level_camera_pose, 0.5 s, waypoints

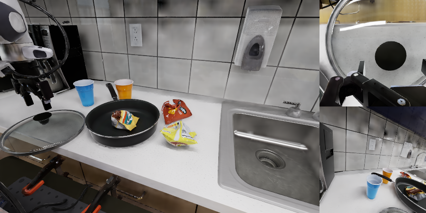R -428 269 493, 0 100 -2, -94 1 34, 87. Camera 370, 1 46 89, 100 -1 0
R393567373500600498406501534087

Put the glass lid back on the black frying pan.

R393579373500600500406500535087
